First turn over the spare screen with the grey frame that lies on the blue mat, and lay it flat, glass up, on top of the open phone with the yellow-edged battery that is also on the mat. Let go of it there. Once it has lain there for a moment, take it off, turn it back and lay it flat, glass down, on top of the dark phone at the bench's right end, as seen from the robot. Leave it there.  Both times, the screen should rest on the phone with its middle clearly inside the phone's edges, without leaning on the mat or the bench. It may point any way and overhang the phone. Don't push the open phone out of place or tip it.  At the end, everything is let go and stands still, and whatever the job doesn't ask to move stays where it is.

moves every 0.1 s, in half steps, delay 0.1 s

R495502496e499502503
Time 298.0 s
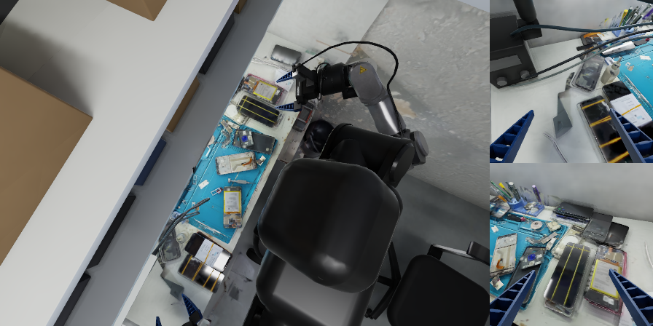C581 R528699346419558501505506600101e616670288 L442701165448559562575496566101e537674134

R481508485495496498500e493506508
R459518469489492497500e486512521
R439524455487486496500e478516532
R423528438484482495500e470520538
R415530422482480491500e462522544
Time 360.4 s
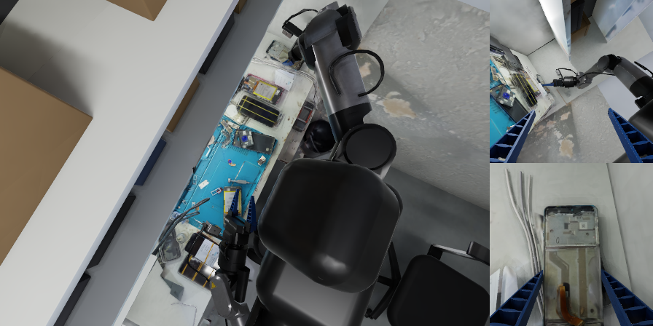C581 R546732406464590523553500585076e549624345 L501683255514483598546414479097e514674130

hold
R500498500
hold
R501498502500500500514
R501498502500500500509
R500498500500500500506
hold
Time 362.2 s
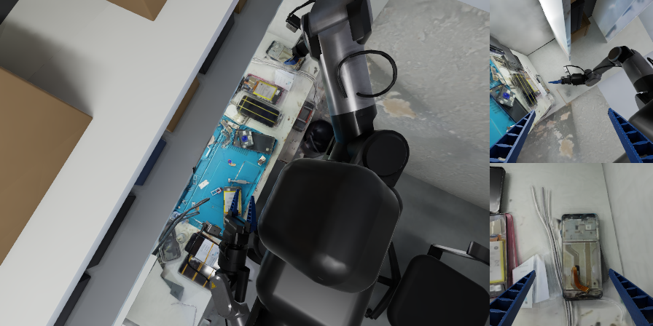C581 R547717400464590523553500585101e547607342 L501683255514483598546414479097e514674130

hold
hold
hold
hold
hold
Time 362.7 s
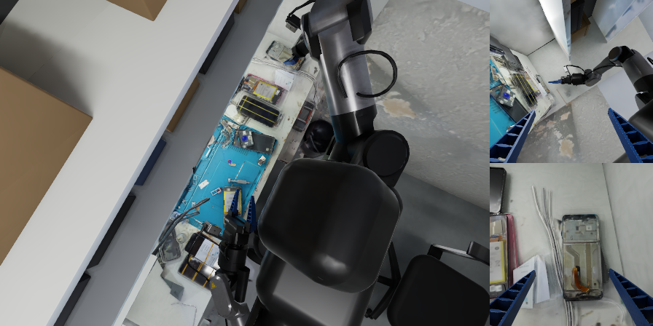C581 R547717400464590523553500585101e546607342 L501683255514483598546414479097e514674130

hold
hold
hold
hold
hold
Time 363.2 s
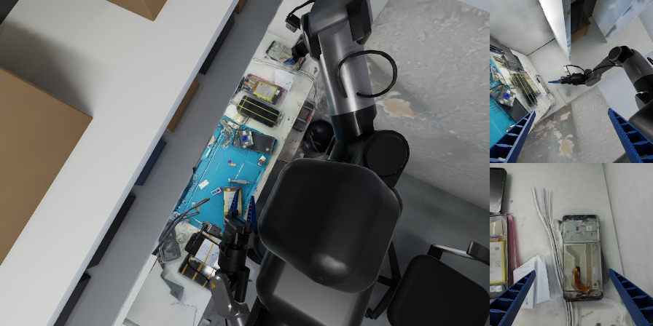C581 R547717400463590523553500585101e546607342 L501683255514483598546414479097e514674130

hold
hold
hold
hold
hold
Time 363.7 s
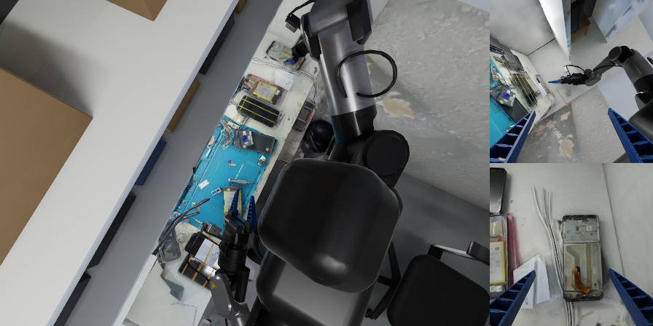C581 R547717400463590523553500585101e546607342 L501683255514483598546414479097e514674130

done
